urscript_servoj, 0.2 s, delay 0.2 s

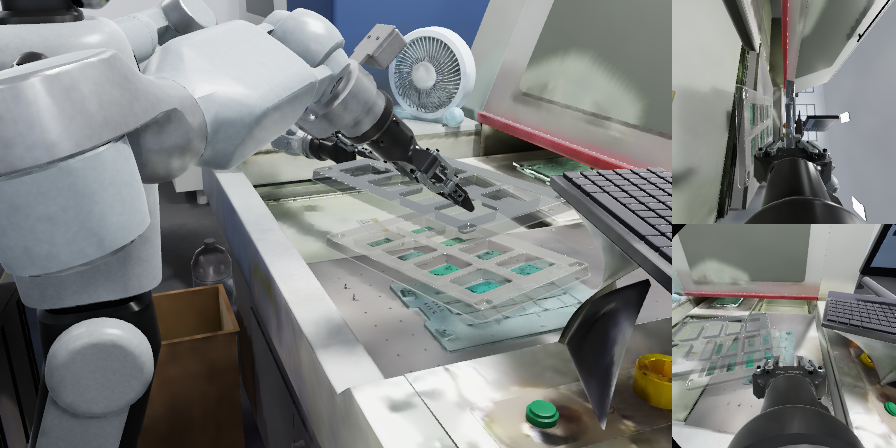R joints -99 -7 83 135 135 -32 55, 472 -252 270, 74 7 -67, 9 -100 0, 39. L joints 136 37 -58 -73 -147 41 71, 540 194 187, 29 -96 0, 0 0 100, 20. Camera 67 -944 555, 30 88 -37, 95 -33 -1
servoj([-1.7340, -0.1192, 1.4425, 2.3557, 2.3542, -0.5504, 0.9590]) # right
rq_move(156) # right
servoj([2.3776, 0.6467, -1.0167, -1.2759, -2.5618, 0.7223, 1.2343]) # left
rq_move(204) # left

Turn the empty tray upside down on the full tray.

rq_move(153) # right
servoj([2.2364, 0.5347, -1.0081, -1.4711, -2.5263, 0.4363, 1.0701]) # left
rq_move(255) # left
